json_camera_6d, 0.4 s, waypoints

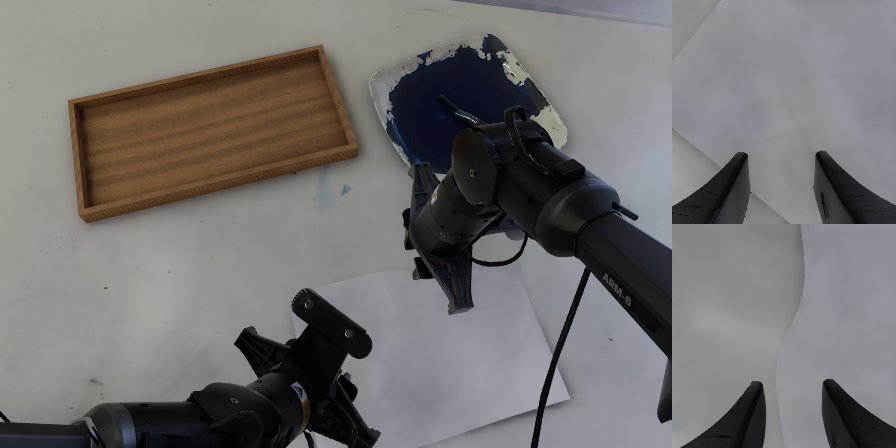R 98 40 609, -15 41 90, 20 90 -38, 30. L -10 161 572, 27 6 96, 78 57 -25, 34. Camera 644, 0 -40 -92
{"right": {"position": [0.098, 0.040, 0.609], "rotation": [0.969, -0.120, 0.215, 0.196, 0.905, -0.378], "gripper": 0.030}, "left": {"position": [-0.010, 0.161, 0.572], "rotation": [0.563, -0.819, -0.110, 0.782, 0.571, -0.252], "gripper": 0.034}}

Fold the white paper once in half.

{"right": {"position": [0.090, 0.045, 0.614], "rotation": [0.966, -0.122, 0.228, 0.209, 0.889, -0.407], "gripper": 0.031}, "left": {"position": [-0.015, 0.164, 0.575], "rotation": [0.558, -0.823, -0.105, 0.787, 0.566, -0.245], "gripper": 0.033}}
